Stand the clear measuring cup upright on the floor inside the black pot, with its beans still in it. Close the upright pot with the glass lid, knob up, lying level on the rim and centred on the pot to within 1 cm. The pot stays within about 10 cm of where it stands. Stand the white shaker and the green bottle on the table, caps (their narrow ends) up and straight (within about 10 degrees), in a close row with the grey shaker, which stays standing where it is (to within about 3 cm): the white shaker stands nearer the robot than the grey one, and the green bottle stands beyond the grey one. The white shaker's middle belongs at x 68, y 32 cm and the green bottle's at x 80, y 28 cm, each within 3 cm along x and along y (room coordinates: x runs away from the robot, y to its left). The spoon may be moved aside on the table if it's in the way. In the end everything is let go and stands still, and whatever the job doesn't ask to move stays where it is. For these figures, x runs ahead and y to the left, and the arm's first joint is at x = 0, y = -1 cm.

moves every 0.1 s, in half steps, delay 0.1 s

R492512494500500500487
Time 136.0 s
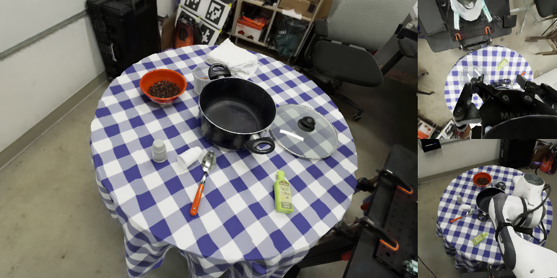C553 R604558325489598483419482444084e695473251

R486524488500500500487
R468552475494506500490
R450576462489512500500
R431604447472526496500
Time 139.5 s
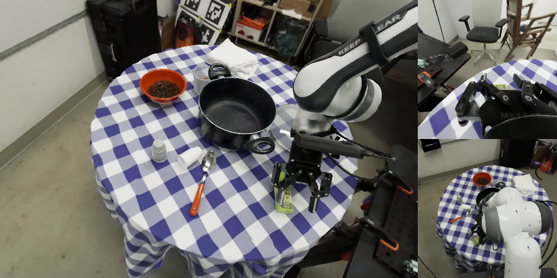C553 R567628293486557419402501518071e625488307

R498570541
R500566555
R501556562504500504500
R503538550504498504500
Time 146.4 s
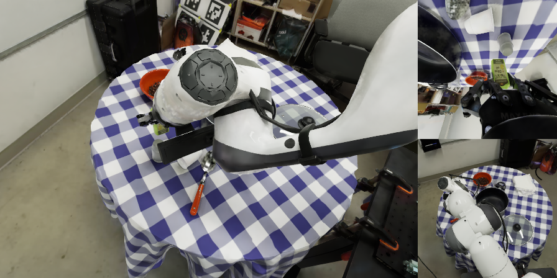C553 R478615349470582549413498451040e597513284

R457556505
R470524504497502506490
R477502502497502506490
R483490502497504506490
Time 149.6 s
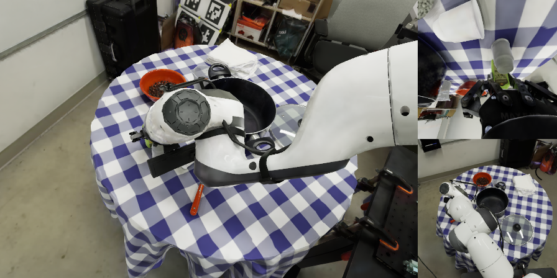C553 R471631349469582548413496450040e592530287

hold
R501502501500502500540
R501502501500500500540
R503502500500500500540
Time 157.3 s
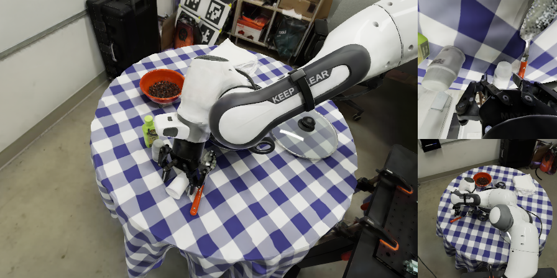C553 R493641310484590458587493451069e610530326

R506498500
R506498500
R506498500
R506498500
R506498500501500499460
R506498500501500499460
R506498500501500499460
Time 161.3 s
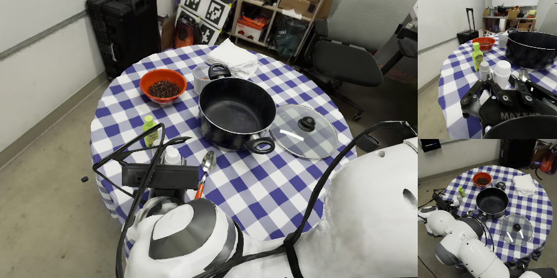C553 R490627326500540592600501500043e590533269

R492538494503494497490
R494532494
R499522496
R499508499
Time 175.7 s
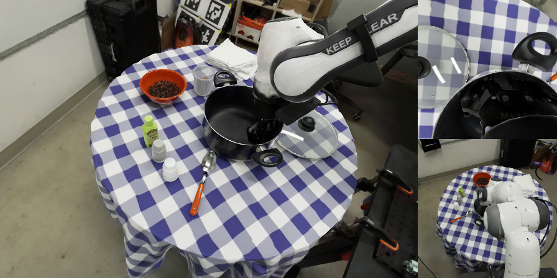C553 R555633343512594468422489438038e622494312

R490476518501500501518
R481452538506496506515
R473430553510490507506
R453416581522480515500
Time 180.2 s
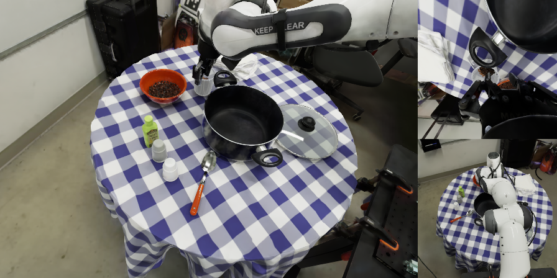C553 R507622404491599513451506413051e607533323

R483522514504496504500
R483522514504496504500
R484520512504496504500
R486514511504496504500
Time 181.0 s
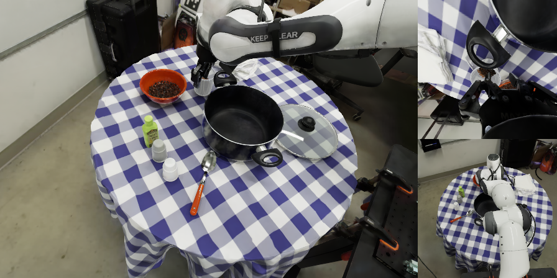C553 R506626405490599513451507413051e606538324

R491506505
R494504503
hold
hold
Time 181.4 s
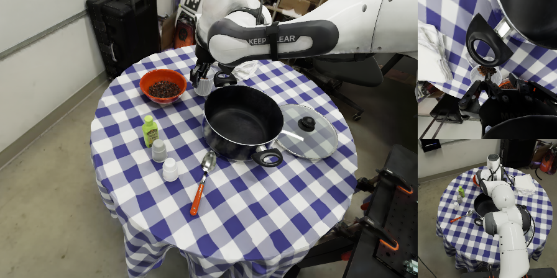C553 R505627406489598514452507412051e606541324

hold
hold
hold
hold
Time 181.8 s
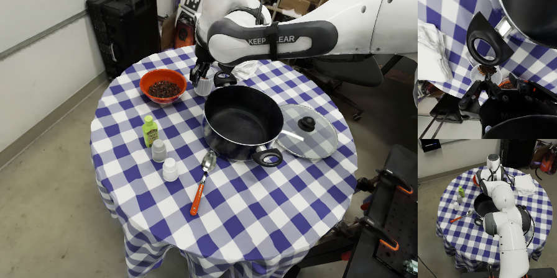C553 R505626406489598514452507412051e606542324

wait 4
R503500497500500500460
R503500497500500500460
R503500497500500500460
R501500499500500500462
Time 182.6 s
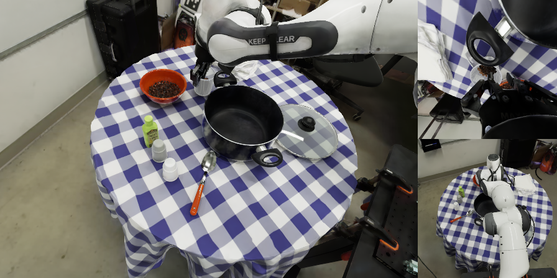C553 R505627406489598514452507412034e606542324

R501498499500500500472
R501498499500500500482
R499498499501500501491
R499498499
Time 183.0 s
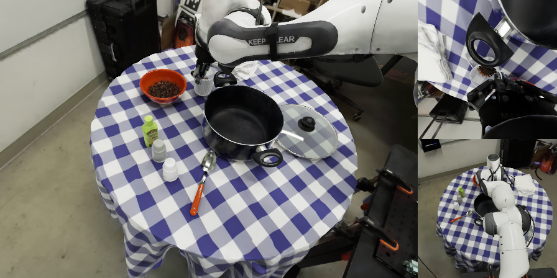C553 R505627406489598514453507412004e606541324

hold
hold
hold
hold
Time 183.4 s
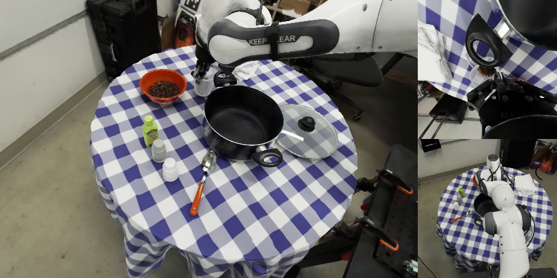C553 R505627405489598514453507412004e606540324

hold
hold
R507492516
R515486527
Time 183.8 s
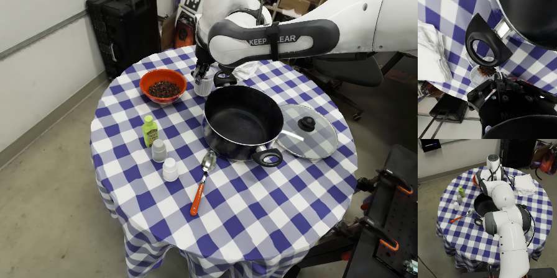C553 R505627405488598514453507412004e606539324

R527460549
R537438567
R544392569
R548358562
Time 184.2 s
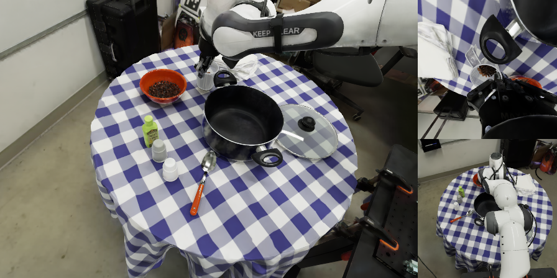C553 R508622412488598516452508413004e608537325

R548332524494500497497
R546320487494500497497
R548344435493500496497
R556372394493500496497
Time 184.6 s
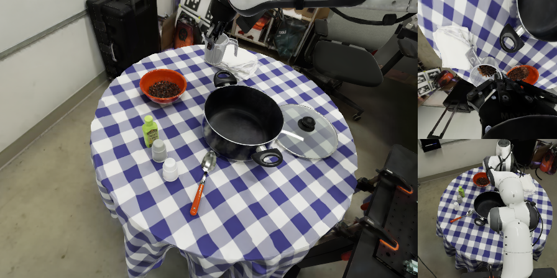C553 R513597419486597518451509413004e612526326

R569426349492500494497
R578470318492502494497
R596546287489502491497
R618626267485502484497
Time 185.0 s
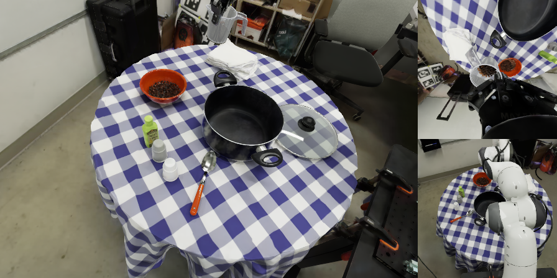C553 R512572406480596521451509413004e619502316

R630702260481502477497
R639750260481502471497
R624752288485502473497
R589706327492500483497
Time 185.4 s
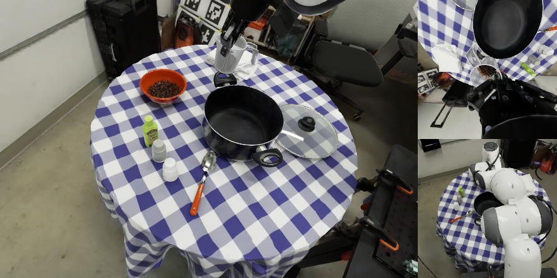C553 R522587377484597516451506413004e626486304

R544632386
R513582430
R501546466507500502497
R495532486507500502497
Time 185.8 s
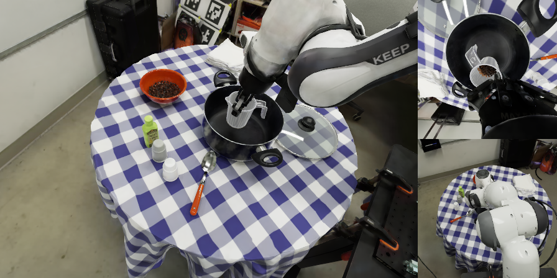C553 R532612356489599512451505413004e625485301

R490518498506500500497
R486508505
R481502509
R478500512
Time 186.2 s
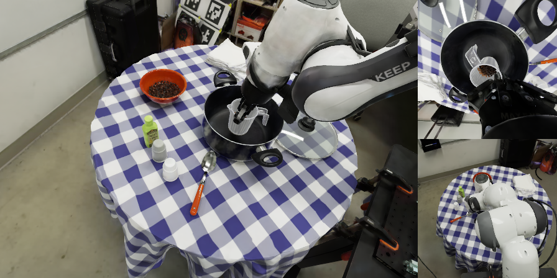C553 R533616354489599512450505413004e625485300

R478500512
R480500511
R481502509
R486504508
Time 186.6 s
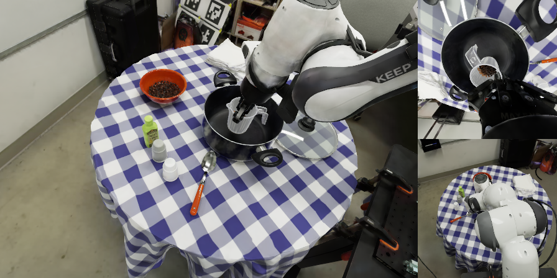C553 R532615355489598514451507413004e625485300

R490506507
R496506504
hold
hold
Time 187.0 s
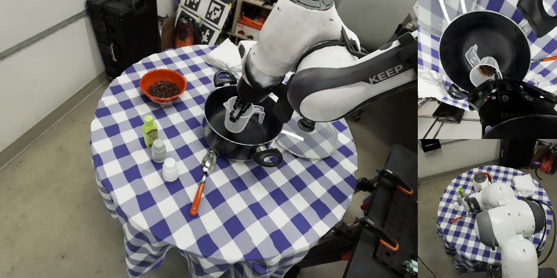C553 R530616356488598514451507413004e623486301

R503498497
R503496497
R503496497
R503496497
R503496497
R503496497
R503496497
R504496499
R507504499
R507512499
R510524499
R510534499
R508540500
R506542500
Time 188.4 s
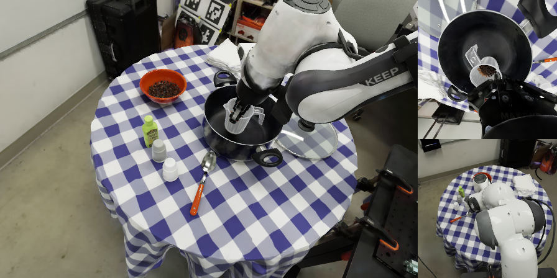C553 R531617355489598514451507413004e623487301

R501538501
R497534503
R494530503503500506497
R493528504503500506497
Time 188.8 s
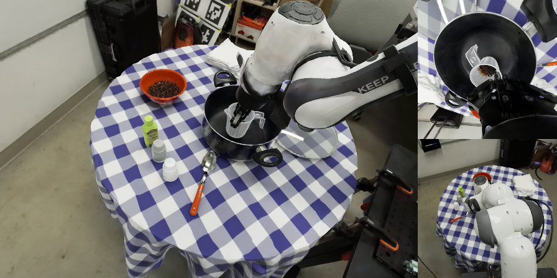C553 R532622355491599513451507413004e621489302

R493528504503500506497
R493522504
R493518504
R493514504
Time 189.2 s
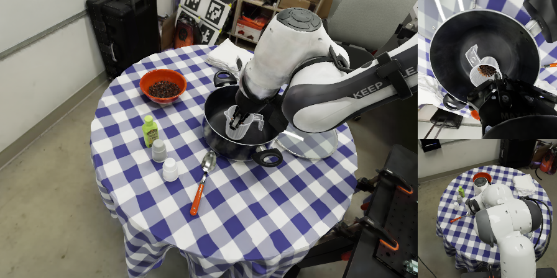C553 R532624355491599514451507413004e620490302

R493510504
R493510504
R493510504
R494510503
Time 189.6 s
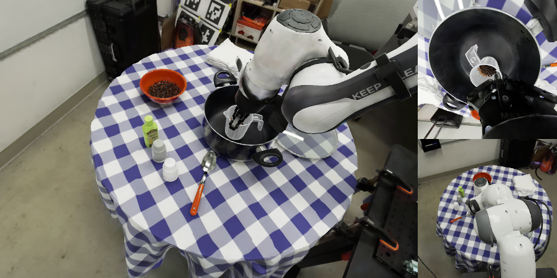C553 R532624355490598514451507413004e620490303

R497508500
R500506500
hold
hold
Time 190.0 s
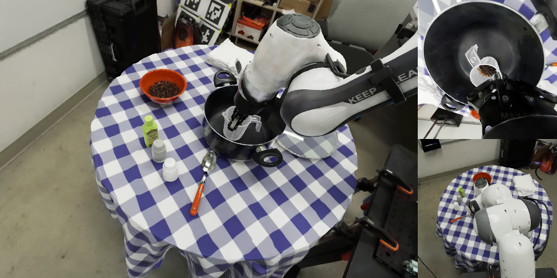C553 R531626356488598515451507413004e619491303

hold
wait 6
R501498499500500500535
R501498499500500500535
R501498499500500500532
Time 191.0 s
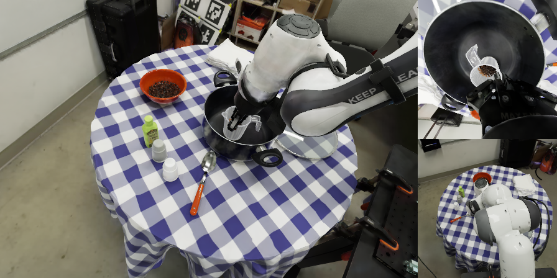C553 R531626356488598515451507413011e619491303

R501496499500500500522
R503482497500500500514
R506470494
R521440496
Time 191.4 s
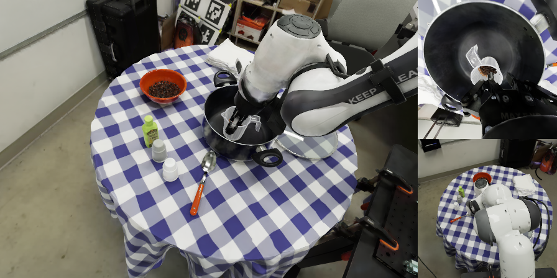C553 R531625356488598515451507413038e620490303

R538416494
R579404502
R617402510
R659422522494498494500
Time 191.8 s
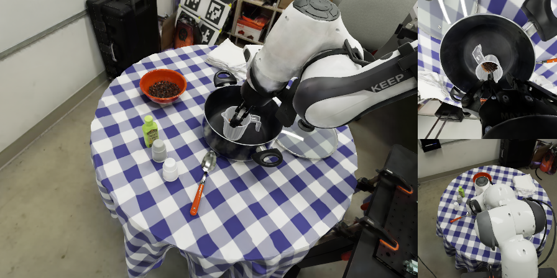C553 R534616357486598516450507414039e625485300

R686444530492498491500
R699468532486500488500
R699484529482500487500
R692496525478500485500
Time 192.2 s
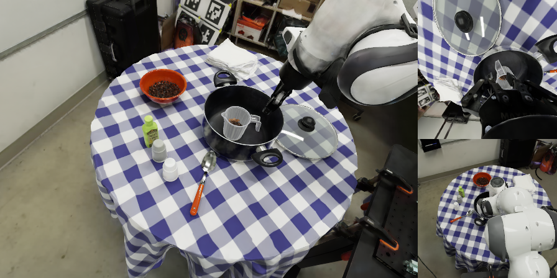C553 R559609364490598515449508414039e639476298

R683502524476498487500
R665508522478498488500
R649512521479498490500
R614526513483498494500
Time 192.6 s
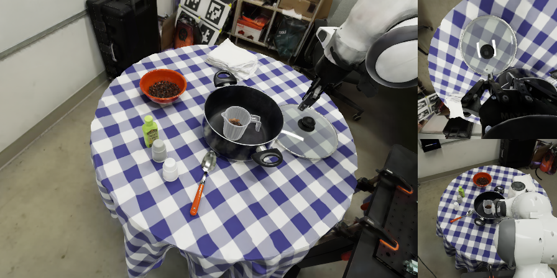C553 R587610370497600507448504415039e649472297

R583536506486498497500
R545538498490496498500
R518538496492496500500
R500528500494496503500
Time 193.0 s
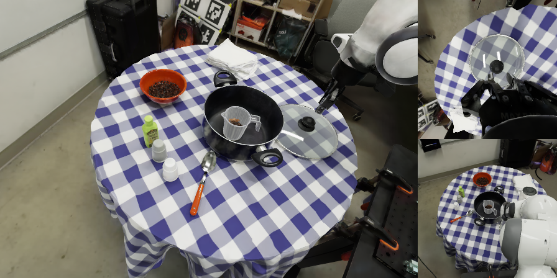C553 R601615372501600502448502415039e651472299

R493520504
R491514505
R490508507
R490508507
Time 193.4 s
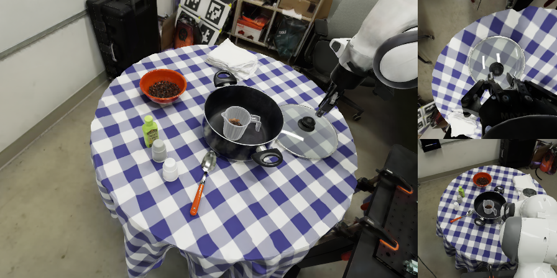C553 R602617371501600501448501414039e650473300

R493506507
R493506507
R493502507
R493500504
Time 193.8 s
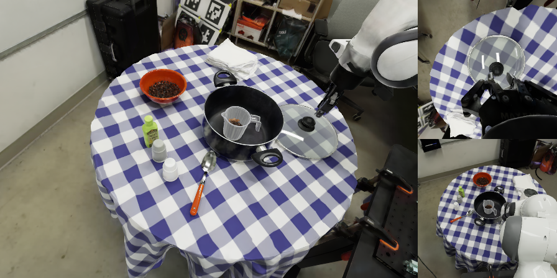C553 R602618371500600500449500414039e650473301

R494500503
hold
hold
hold
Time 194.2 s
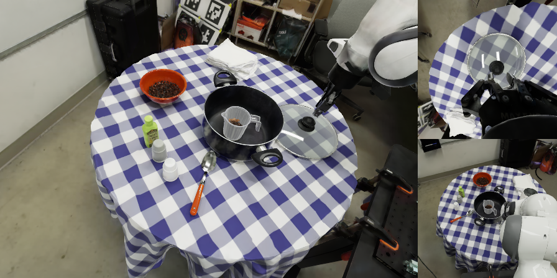C553 R601618372499600500449500414039e649474301

hold
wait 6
R500510497499500499540
R500520497500500497540
R497540497500502497540
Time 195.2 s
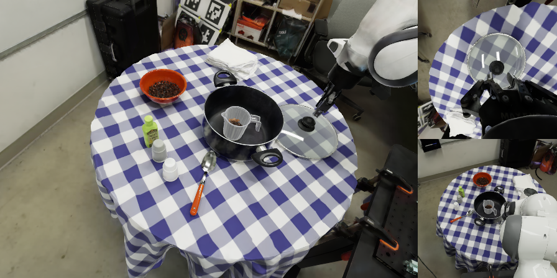C553 R601618372500600500449500414046e649474302

R496552498501502499533
R494554503503502500524
R493552504503502500514
R491544505501502501505
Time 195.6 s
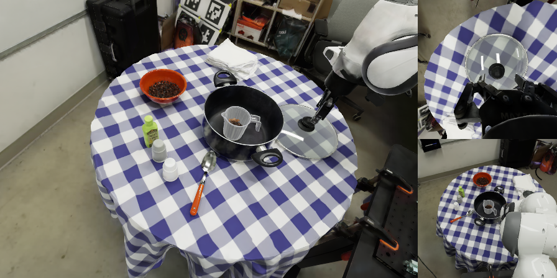C553 R601624371501600499450499414081e647476304

R490536507
R491528508
R491524508
R494524508
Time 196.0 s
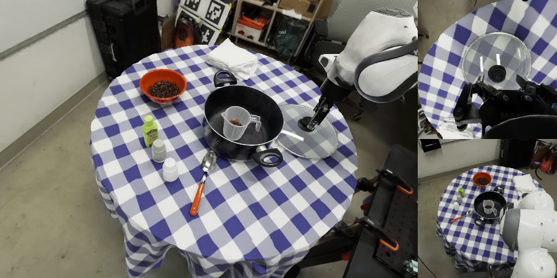C553 R601629371501600498449499414083e644478308

R494524508
R494522508
R494516508
R493510507
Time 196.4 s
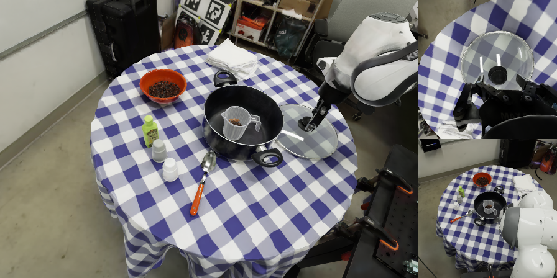C553 R601632371501600498449499414083e643479309

R493506507
R493504507
R496502504
R498502504
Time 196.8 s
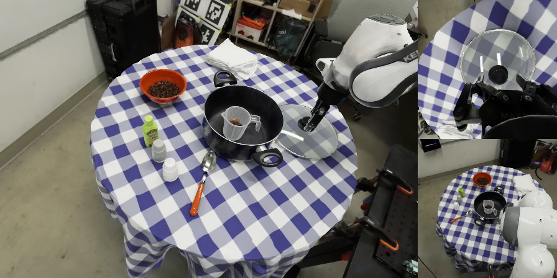C553 R600632371500600499449499414083e642480310

hold
hold
hold
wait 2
R499500499500500500460
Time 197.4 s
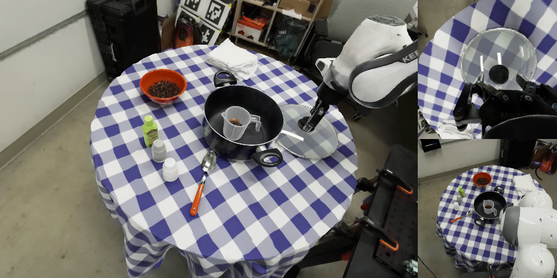C553 R600633372500600499449500414083e642480310

R501500499500500500460
R501500499500500500460
R501500499500500500460
R501500499500500500460
